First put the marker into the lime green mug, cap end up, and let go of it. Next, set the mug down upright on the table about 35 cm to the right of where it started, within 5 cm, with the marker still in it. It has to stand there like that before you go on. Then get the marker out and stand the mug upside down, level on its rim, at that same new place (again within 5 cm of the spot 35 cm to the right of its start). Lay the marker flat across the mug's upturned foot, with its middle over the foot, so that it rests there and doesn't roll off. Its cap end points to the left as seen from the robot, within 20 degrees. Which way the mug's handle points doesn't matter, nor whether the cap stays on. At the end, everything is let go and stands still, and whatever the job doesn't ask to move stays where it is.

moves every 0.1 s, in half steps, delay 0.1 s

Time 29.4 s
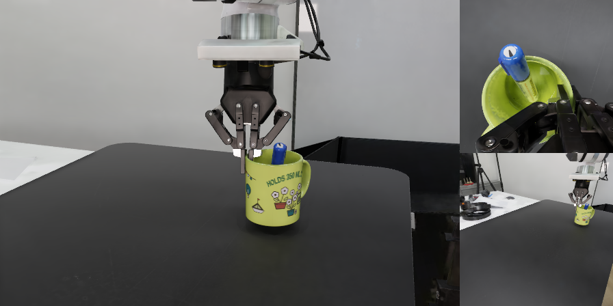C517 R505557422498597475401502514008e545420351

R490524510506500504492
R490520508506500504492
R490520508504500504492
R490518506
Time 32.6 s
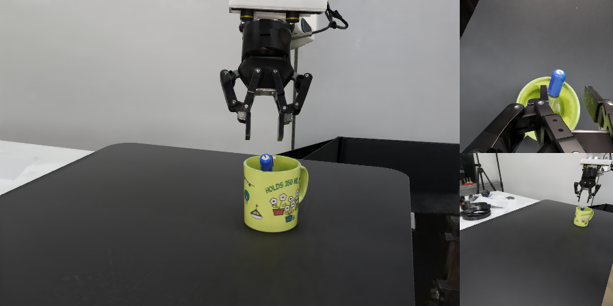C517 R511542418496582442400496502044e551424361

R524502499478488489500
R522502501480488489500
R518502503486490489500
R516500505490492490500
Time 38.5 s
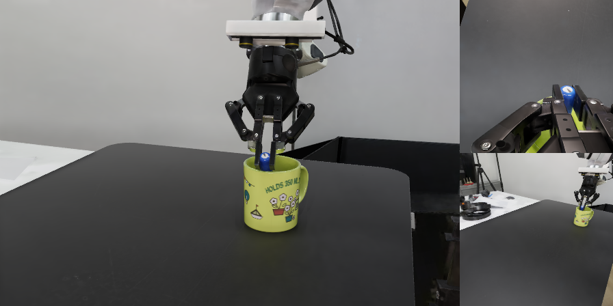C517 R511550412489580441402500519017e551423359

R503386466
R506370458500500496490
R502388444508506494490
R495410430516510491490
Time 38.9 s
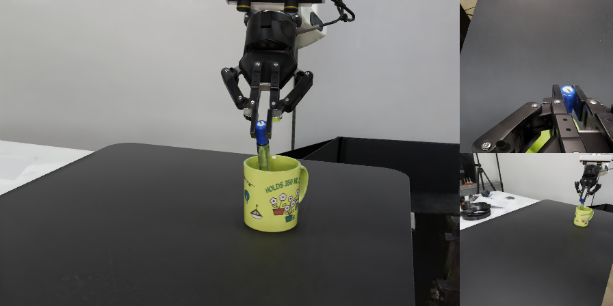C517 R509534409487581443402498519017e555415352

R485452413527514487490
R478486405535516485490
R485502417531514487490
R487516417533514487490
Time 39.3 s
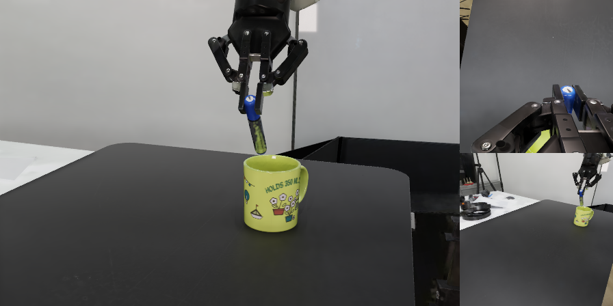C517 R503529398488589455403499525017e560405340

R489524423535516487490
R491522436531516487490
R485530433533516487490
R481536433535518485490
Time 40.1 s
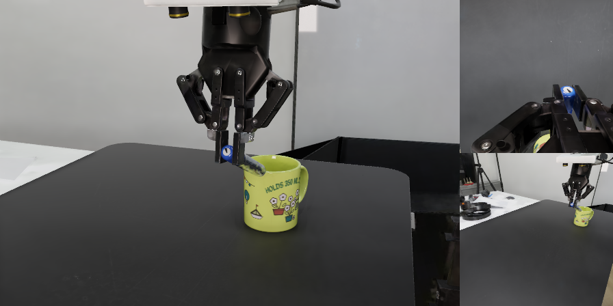C517 R498541379495599487408501540017e564398325

R481560465531516485490
R479574473533516485490
R481576485531516485490
R484590495529514485490
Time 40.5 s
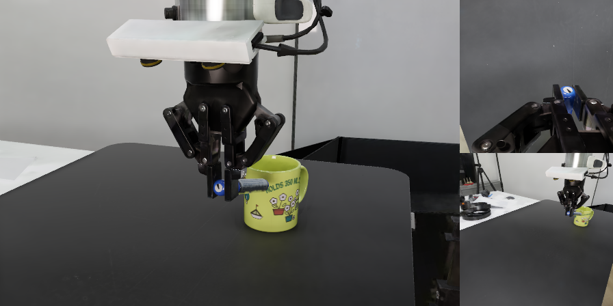C517 R496549372502600503411500546017e559400323

R488596508525514485490
R489596516523512487490
R489572522518508489490
R487564527514506493490
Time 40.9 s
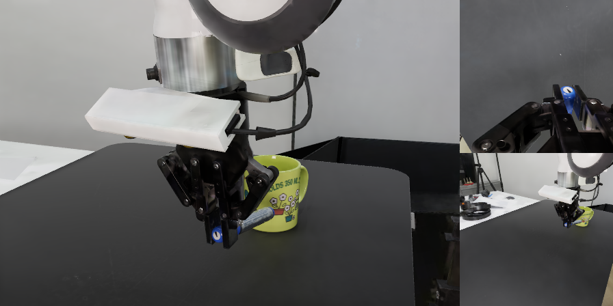C517 R497561370508599512414500552017e549404322

R485556529510504494490
R485550529508502494490
R487548529508502494490
R487542525508500496490
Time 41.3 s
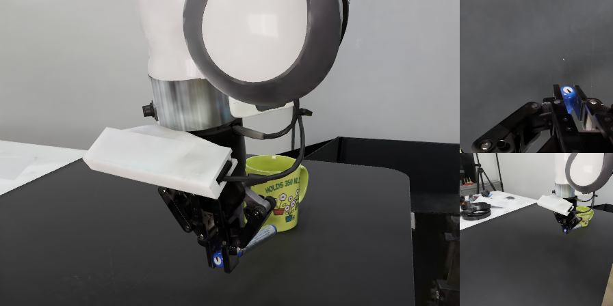C517 R497567371510598515416501553017e542409322

R485538523506500496490
R485534519506500498490
R485532519
R485530517
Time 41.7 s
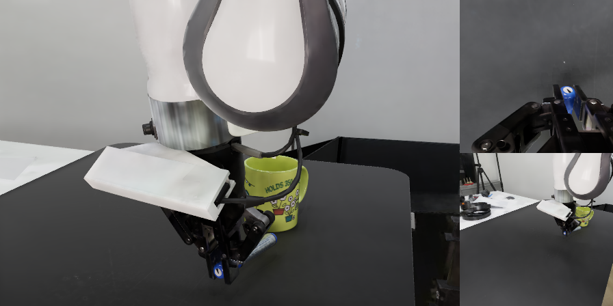C517 R497570372510598516416500554017e538411322

R485528515
R485528515
R485522513
R485520513
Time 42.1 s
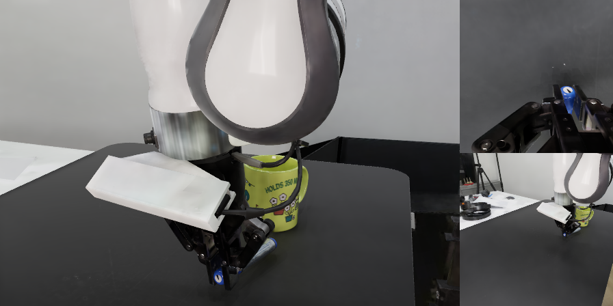C517 R497572372510598517416500554017e536413323

R485516513
R486514511
R486514511
R486514511
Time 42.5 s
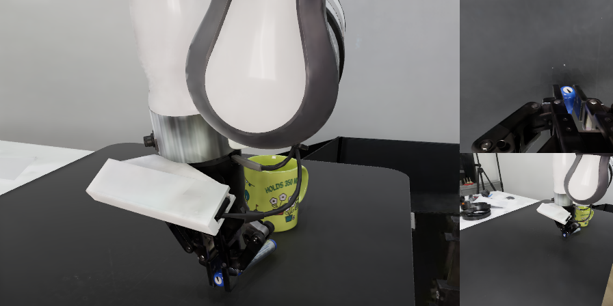C517 R497573372510598517416500554017e535414323

R488514510
R492512508
R496508504
hold
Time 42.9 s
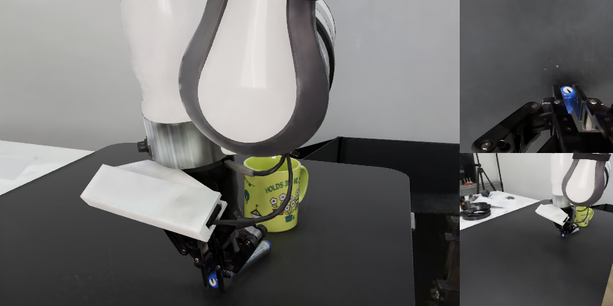C517 R495575374511598518416499554017e534415323

hold
R502498496
R502498496
R504498496
R504498498
R504496498
R504496498
R504496498
R504496498
R504496498
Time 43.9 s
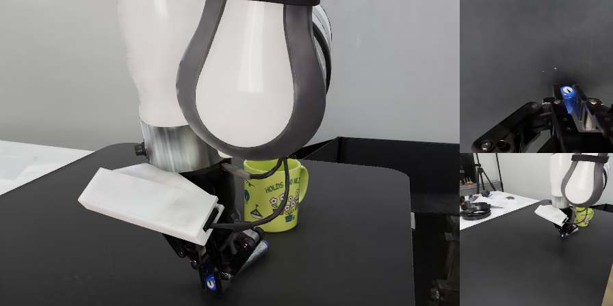C517 R495575374511598518416499554017e533416323

R504496498
R504496498
R504496498
R504496498
R502496498
R502496498
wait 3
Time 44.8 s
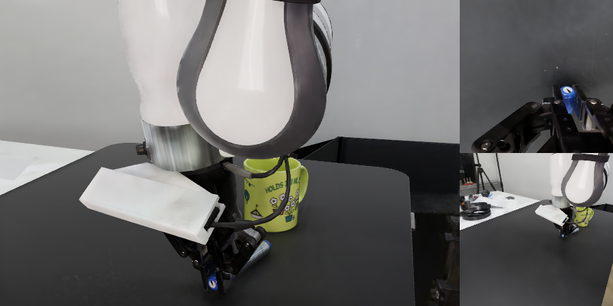C517 R495575374511598518416500554017e534415323

hold
hold
hold
hold
R500502502500498498518
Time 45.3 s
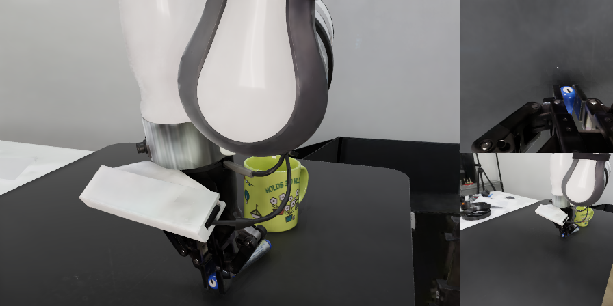C517 R495574373511598518416500554017e534415323

R500502502500498498518
R498502502500498500518
R498500502500500500511
hold
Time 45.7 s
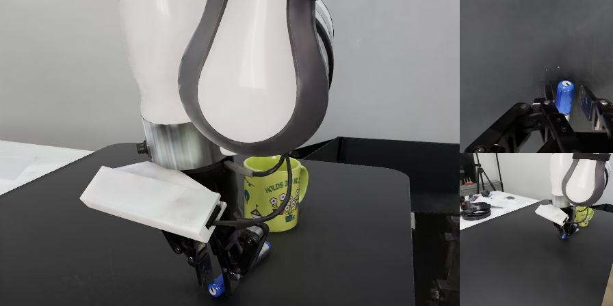C517 R495574373511598518416500554035e534415323

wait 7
R498490502
R500478502
R504444508494502504509
R509410514490502506509
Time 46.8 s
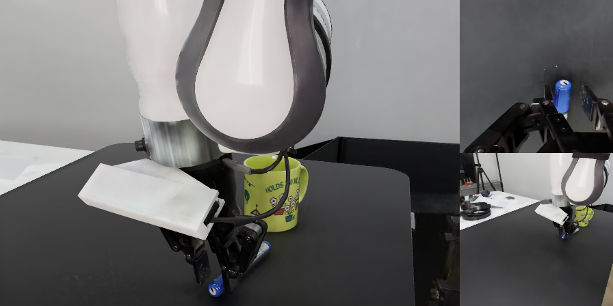C517 R495573374511598517415500553038e537413324

R519376525482506511506
R529354527473508517500
R539344532467508523500
R547344536465508527500
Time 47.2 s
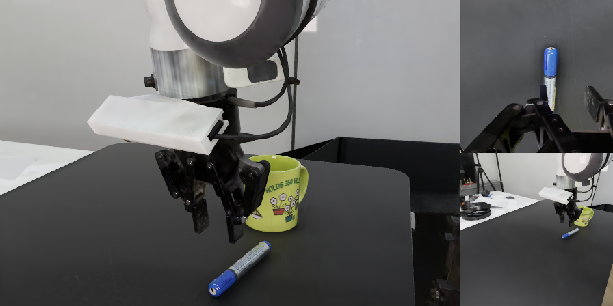C517 R496555381506600507417501556045e551404326

R552352542463508529500
R554364548463510531500
R554384558461510530500
R551398572459510532500
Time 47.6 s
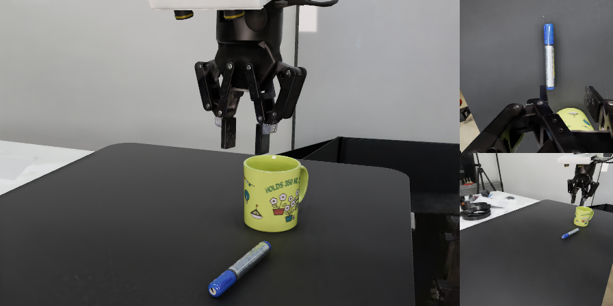C517 R505533390492599488420501560045e569397326

R547428580463510531500
R541454584465510529500
R533476577469510525500
R529500581471510523500
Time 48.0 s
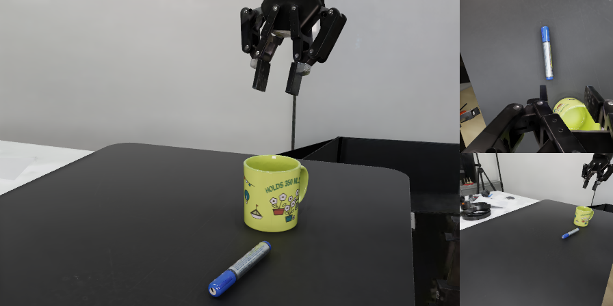C517 R514520401475592471423499563045e575396329

R529520587469510521500
R529530587471510519500
R530546591471510519500
R530558593471510519500
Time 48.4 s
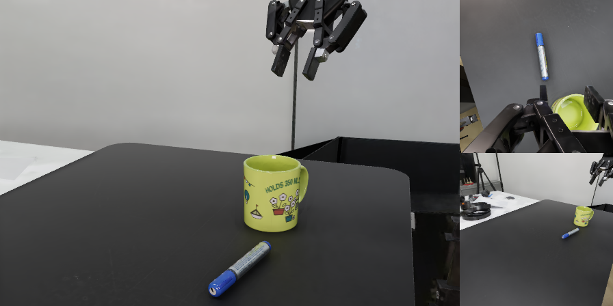C517 R520518410462583460425498566045e572400338

R528564589471508519500
R528576589471508519500
R529586587473508519500
R527596585473510519500
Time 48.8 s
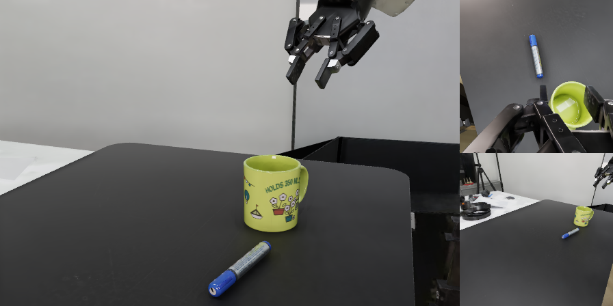C517 R526524421450572451428497569045e569409353

R515582565480506511500
R512588559480506511500
R510592556479506513500
R512598559477508515500
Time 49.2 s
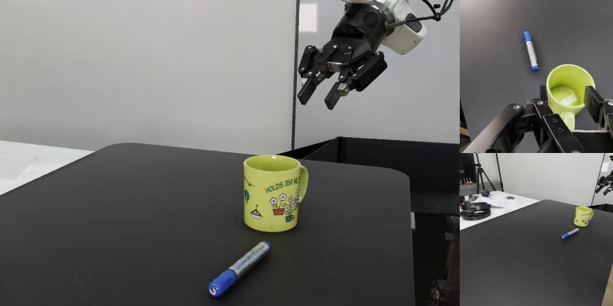C517 R530532428443562446430498571045e569421367

R512590551480506511500
R512594545482506511500
R506590540484504509500
R501584536484504509500
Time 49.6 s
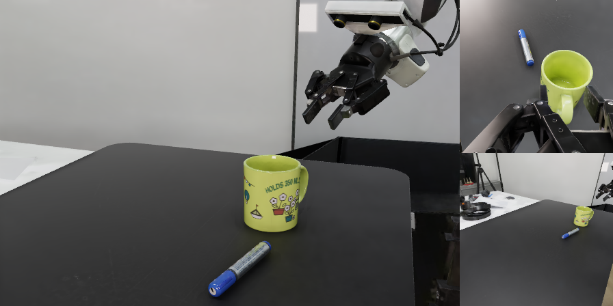C517 R533541434437553443432498573045e572433376

R501578532486504507500
R499572526488504506500
R499564522488504504500
R497558518490504502500
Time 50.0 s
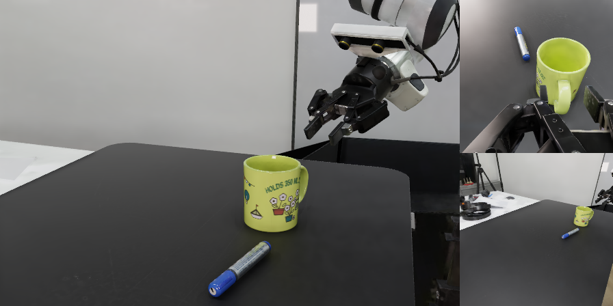C517 R534548437434547441433497574045e574443382

R495552514490504500500
R496552512490504500500
R496550512490504500500
R496552510490504500500
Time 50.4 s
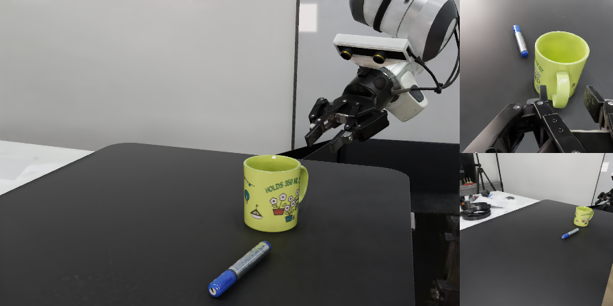C517 R535550438433544441433497574045e576448384

R496548510490504498500
R496544506492504498500
R494538504492504496500
R492534504492506496500
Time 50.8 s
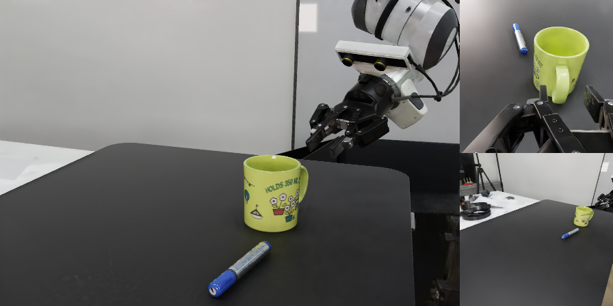C517 R535553439432542440433497574045e577451386

R492532502492504496500
R492532502492504494500
R494530500494504494500
R494522500494504496500
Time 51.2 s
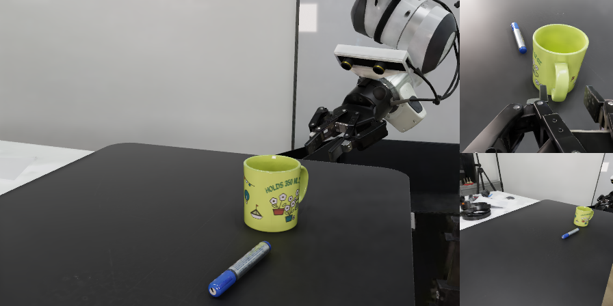C517 R535555439432542440433499575045e577453386

R496512502
R498504504
R500498504
R500496502
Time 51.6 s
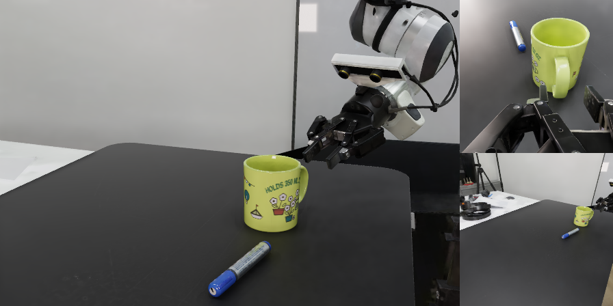C517 R534557439432541440434501575045e577455387

hold
hold
hold
hold
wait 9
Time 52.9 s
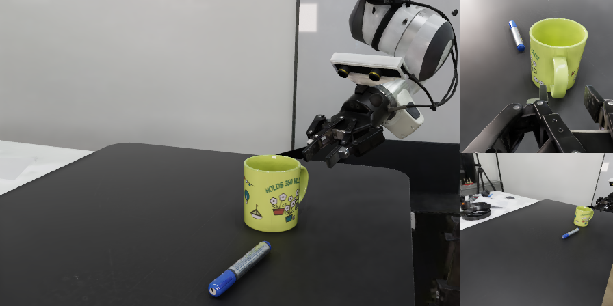C517 R534557440432541440434501575045e577455387

hold
hold
hold
hold
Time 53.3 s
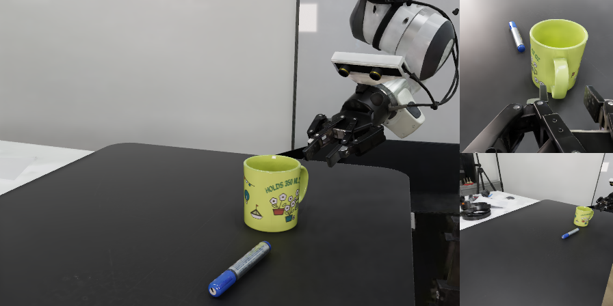C517 R534556439431541440435501576045e577455386

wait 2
R492508494
R486514489
R471530479
R459542468
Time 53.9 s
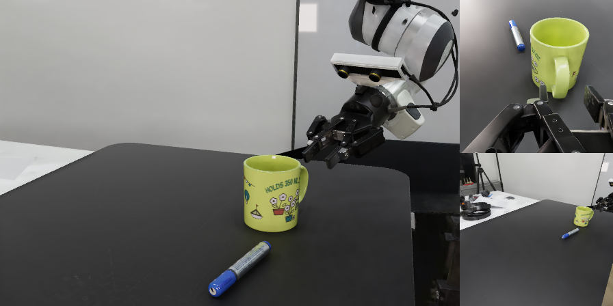C517 R533558438432542440434501576045e576455386

R455546466
R455544466
R465536477
R473528485
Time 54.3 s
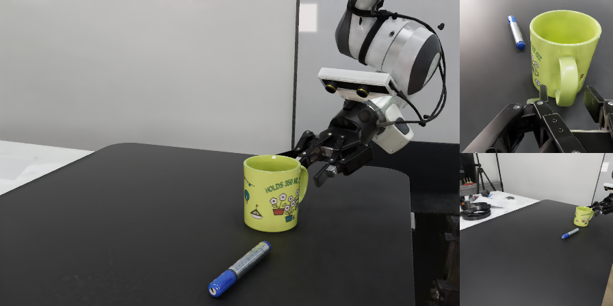C517 R527564433433543439434501575045e573455386

R482518493
R488514500
R492508502
R494506504
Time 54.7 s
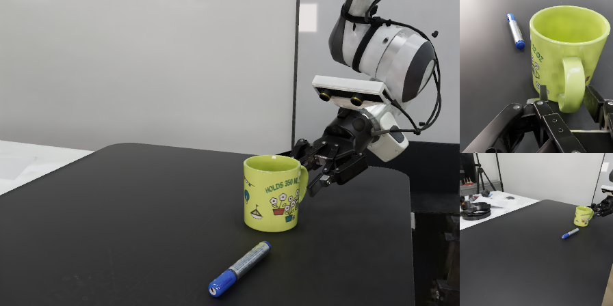C517 R525566431433543439434501575045e571455385

R494506506502502502460
R494504506502502502460
R494504506500502502460
R494502504500502502468
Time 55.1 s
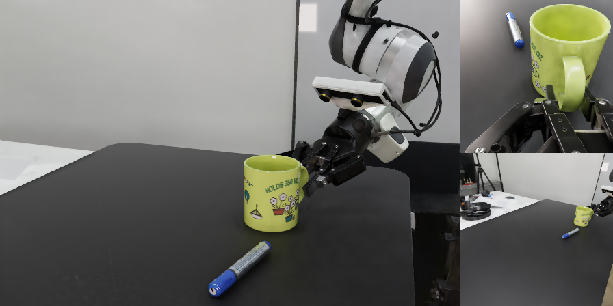C517 R525567431432543440434501575022e571455385

R496504504500502502478
R496504502500500502482
R498504502500500502482
R498504502500500502482
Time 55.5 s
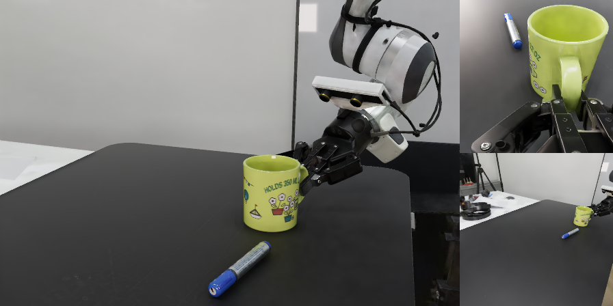C517 R525567432432542441435500576018e571455385

R498504502
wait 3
R502496502
R502488502
R506468504502500496490
R508448506506500492490
R512428506517502481490
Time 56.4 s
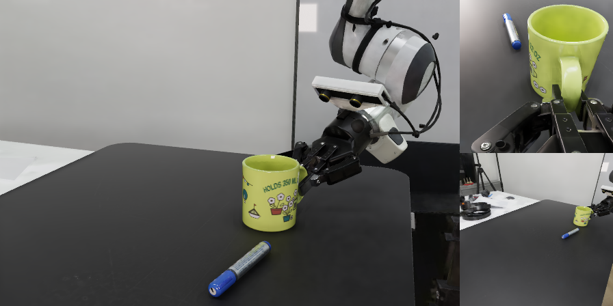C517 R525566432431543441435500576018e571452385

R514408503523502469490
R516392493530502459490
R519384481530502453490
R517386471532504451490
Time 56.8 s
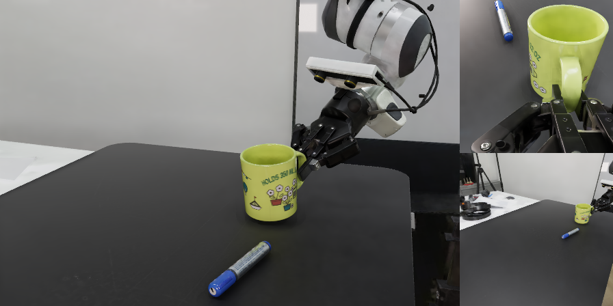C517 R525559437438561450436498576018e566441378

R519394465530506453490
R522406461530508453490
R522418459530508453490
R522428461532508453490
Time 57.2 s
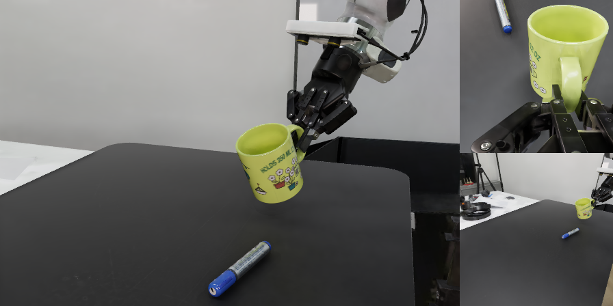C517 R525549437454581463437499577018e560424365

R518434463532508455490
R515440465532508455490
R513444467532508455490
R513448469534508455490
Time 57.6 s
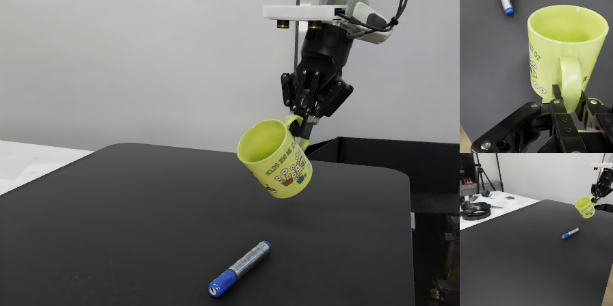C517 R526545435474594479438501579018e557413352

R509450470534508457490
R507456472534508457490
R505460474534508457490
R503466478534506457490
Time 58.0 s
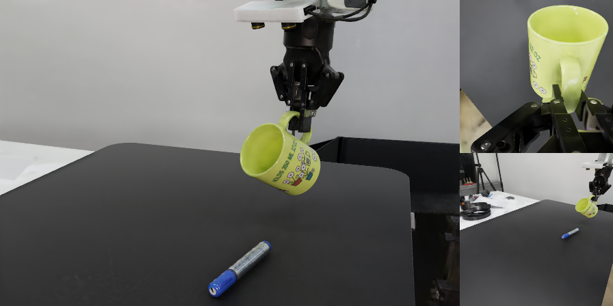C517 R525542432498600496440502580018e553409342

R501470480534506459490
R499476484536506459490
R498480488536506459490
R498482494536506457490
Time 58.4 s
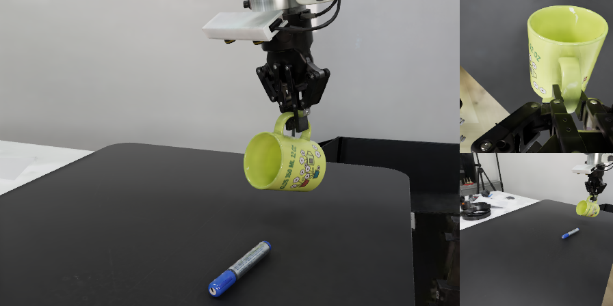C517 R524541428520597511442503582018e548408333

R498486500538506455490
R498482506538506453490
R500476508538506449490
R500472510536508447490
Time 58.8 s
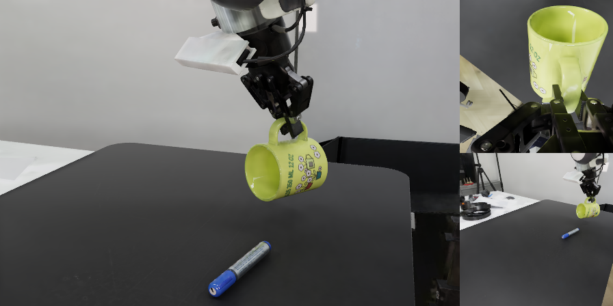C517 R522542425539589525444501583018e538412325

R495468518538508447490
R493470522538506445490
R493472526538504447490
R497472530532504457490
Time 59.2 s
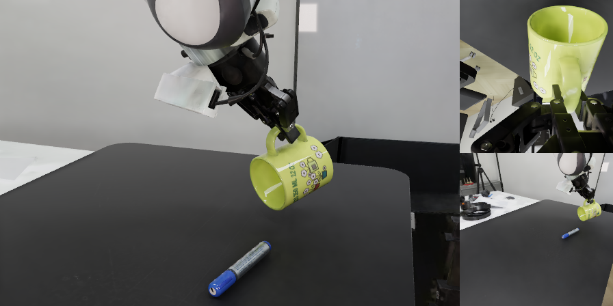C517 R521543422558574534447503585018e527421317

R497472530532504461490
R497470530530504461490
R497468526528502463490
R493468524525502467490
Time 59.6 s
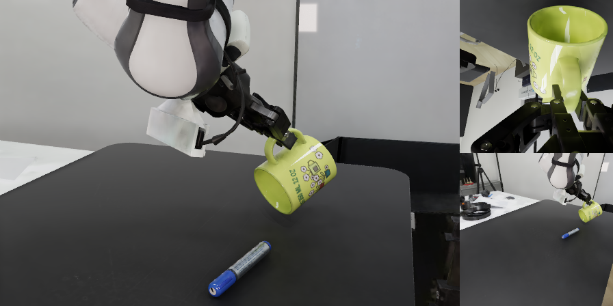C517 R520545423569560540448502586018e519432313

R491470520523502471490
R493466518519502479490
R495464518515500485490
R497460516510500490490
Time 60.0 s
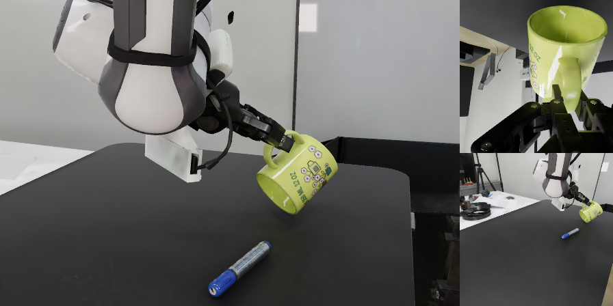C517 R519546424574551544449502586018e515439311

R497458514508500492490
R500458512508502492490
R500462510506502494490
R500474506
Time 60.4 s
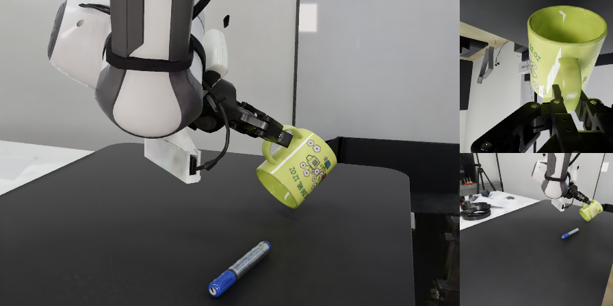C517 R519543425576547545449500586018e514440311

R502486502
R502496498
R502500494
R502502494
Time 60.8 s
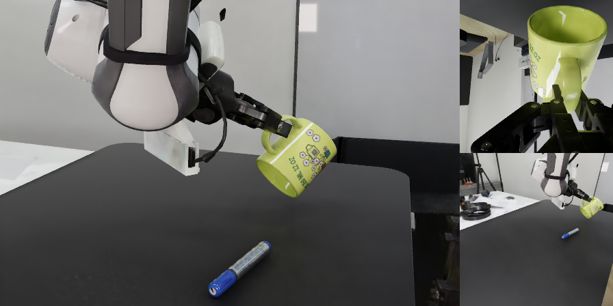C517 R519541426576546545449500586018e515440311

R502502494
R502502494
R502504496
R504504496
R504504496
R502504496
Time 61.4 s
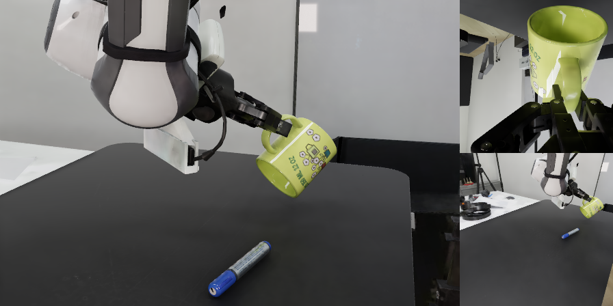C517 R519540426576546545449500586018e515439311

R500504498
R498504498
hold
hold
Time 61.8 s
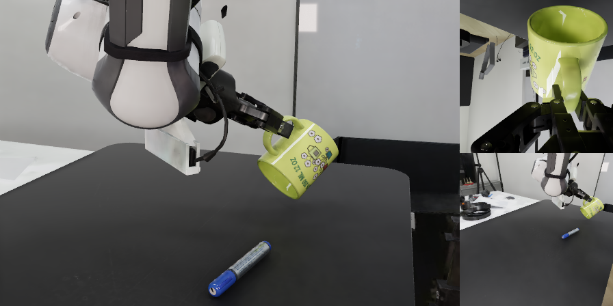C517 R519541425576547545449500586018e515439311

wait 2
R502506504
R504514504
R506528506
R510540508
R506546510
R504546512
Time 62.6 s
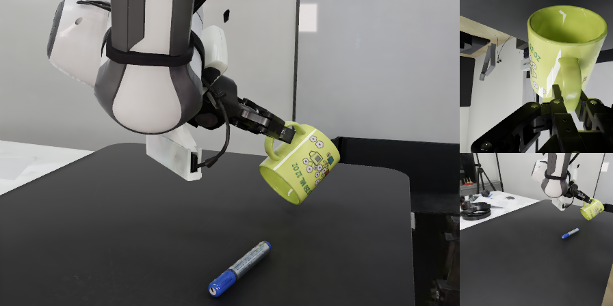C517 R520544424576547544449501586018e515439311

R490542510
R480540505
R460542496502498504490
R446544490500498508490
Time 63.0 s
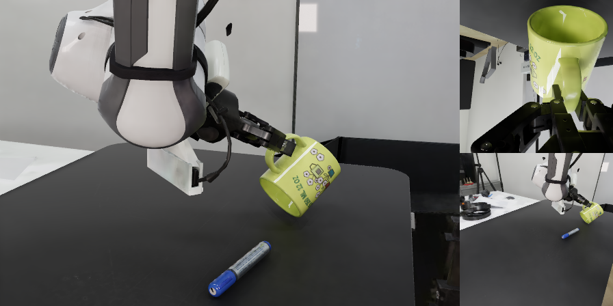C517 R519548422576548544449501586018e514441312

R439550486495500514490
R435558481491502520490
R433576473485504529490
R433590467478504537490
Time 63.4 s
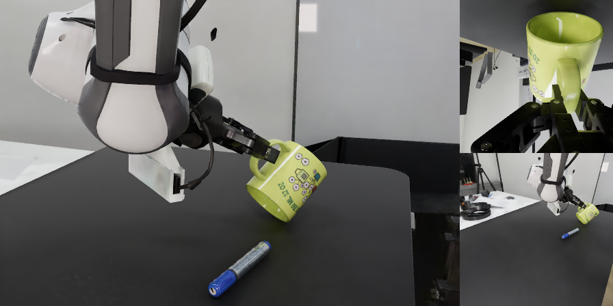C517 R512550420573552545447500585018e514440312

R437600467472504545490
R447606470468504549490
R463600476468504547490
R479588481468504543490
